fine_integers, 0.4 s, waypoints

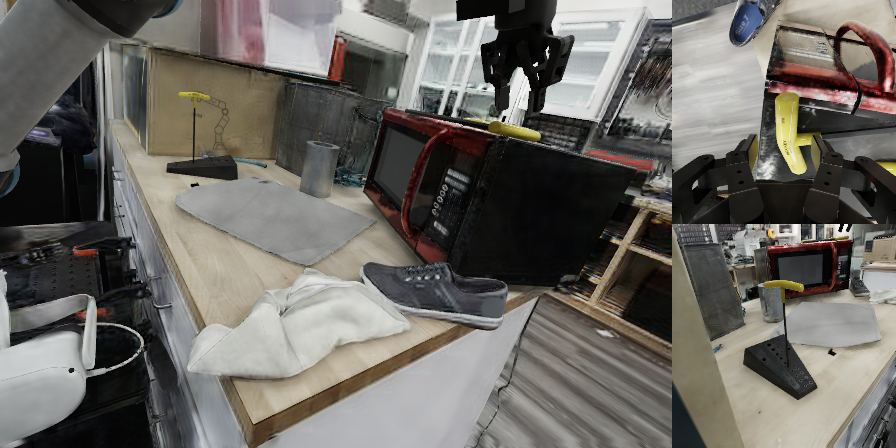R 795 -321 340, 41 -10 -91, 23 97 0, 50. Camera 240 -592 301, 61 70 -37, 79 -58 18
79472,-32147,34023,3097,26912,-726,5025

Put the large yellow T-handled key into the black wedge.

80197,-31963,31046,3089,26895,-724,4443
